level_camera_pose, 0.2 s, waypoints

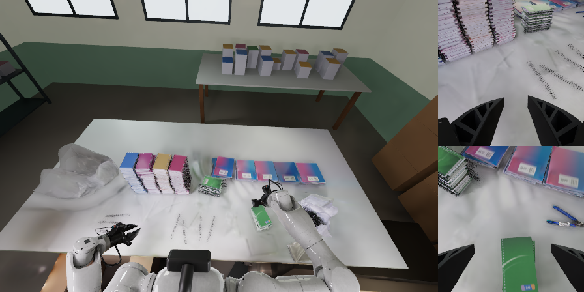R 281 973 497, -13 86 49, 96 -2 29, 89. L -414 1037 356, 50 62 60, 81 -9 -58, 38. Camera 1206, 2 72 69, 100 -3 0
R570743374487586549596498529089 L397759339550562560581491442038

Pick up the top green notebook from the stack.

R573749372492596528595498532089 L404760340558564550574484435037
